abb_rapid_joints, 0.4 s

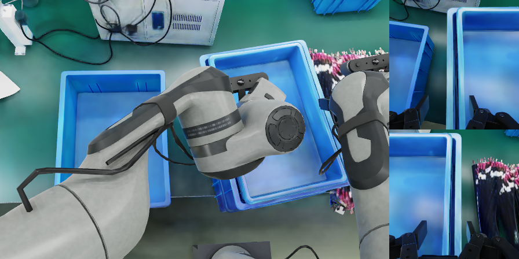R joints -23 -19 -11 -141 17 137 -56, 438 -493 402, 37 6 -93, 17 -98 0, 61. L joints -29 3 -27 -117 25 125 -80, 393 -202 399, 37 6 -93, 17 -99 0, 62. Camera 142 -46 1167, 28 -10 -96, -4 -100 9
T_ROB_R: MoveAbsJ [-23.2,-18.6,-11.0,-141.1,16.8,136.7,-55.8], vmax, fine, tool0;
T_ROB_R: g_MoveTo 61.4;
T_ROB_L: MoveAbsJ [-28.9,2.6,-27.1,-117.0,25.3,125.2,-80.2], vmax, fine, tool0;
T_ROB_L: g_MoveTo 61.8;

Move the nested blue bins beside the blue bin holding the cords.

T_ROB_R: MoveAbsJ [-23.2,-16.8,-12.1,-139.4,17.7,136.1,-57.4], vmax, fine, tool0;
T_ROB_R: g_MoveTo 61.6;
T_ROB_L: MoveAbsJ [-29.6,3.8,-27.6,-115.5,26.3,124.0,-81.6], vmax, fine, tool0;
T_ROB_L: g_MoveTo 61.6;
